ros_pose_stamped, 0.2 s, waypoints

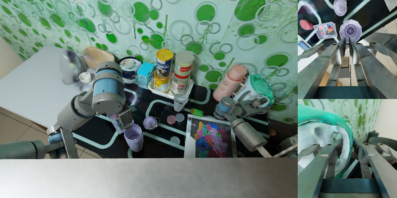R 493 -694 308, 28 -94 -18, -96 -28 0, 28. L 307 98 414, 4 2 -100, -82 -57 -5, 9. Base. Camera 55 -2 1006, 57 0 -82, -1 -100 0
right_pose: {position: {x: 0.4925, y: -0.6939, z: 0.3076}, orientation: {x: 0.617, y: -0.460, z: 0.511, w: 0.383}}
right_gripper: {position: 0.0284}
left_pose: {position: {x: 0.3072, y: 0.0982, z: 0.4136}, orientation: {x: -0.885, y: 0.465, z: -0.012, w: 0.020}}
left_gripper: {position: 0.0088}
base: {forward: 0.0000, left: 0.0000, turn_left: 0.000}

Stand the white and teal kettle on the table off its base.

right_pose: {position: {x: 0.4642, y: -0.6885, z: 0.3139}, orientation: {x: 0.619, y: -0.457, z: 0.507, w: 0.389}}
right_gripper: {position: 0.0000}
left_pose: {position: {x: 0.3072, y: 0.0983, z: 0.4136}, orientation: {x: -0.885, y: 0.464, z: -0.012, w: 0.020}}
left_gripper: {position: 0.0077}
base: {forward: 0.0000, left: 0.0000, turn_left: 0.001}
